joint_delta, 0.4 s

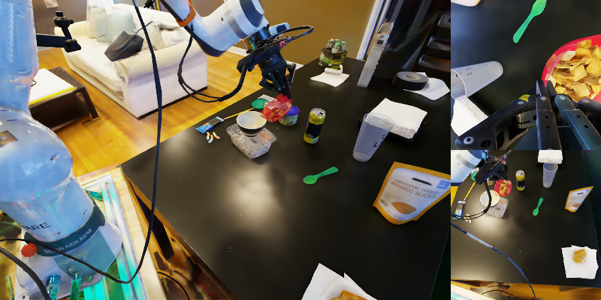R joints 25 23 -12 -107 -40 133 8, 674 74 259, 30 -47 -83, -47 68 -56, 3. Camera 158 -401 612, 38 65 -65, 85 -52 -3

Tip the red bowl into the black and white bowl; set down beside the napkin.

R659510454440223398805497
